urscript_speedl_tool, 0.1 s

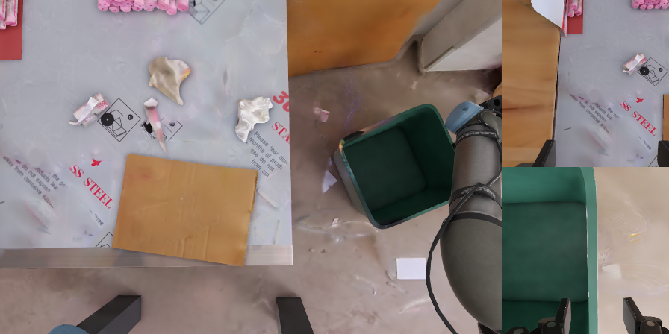R 610 1038 143, -10 99 -4, 92 11 38, 50. L -582 444 -72, -1 88 47, 100 0 2, 88. Camera 1320, -3 100 7, 100 3 0

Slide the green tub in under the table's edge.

speedl(in_tool([-0.004, -0.003, 0.039, 0.00, 0.00, 0.00]), a=5) # right
rq_move(111) # right
speedl(in_tool([0.000, 0.000, 0.000, 0.00, 0.00, 0.00]), a=5) # left
rq_move(0) # left
